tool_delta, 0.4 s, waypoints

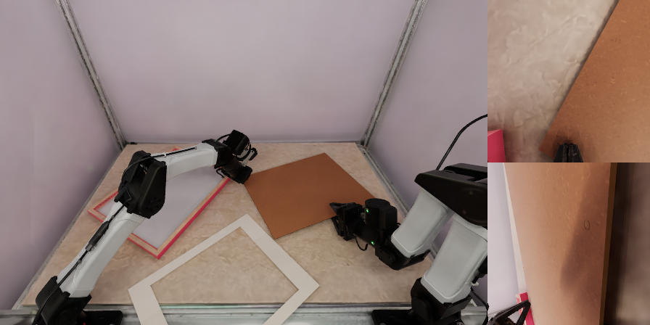R 295 622 494, -31 43 85, 16 90 -40, 42. L -5 632 667, 33 85 40, 78 0 -63, 0. Camera 649, 0 64 77, 100 1 0

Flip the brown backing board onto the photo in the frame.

R488455501503497499498 L520499466500506499500
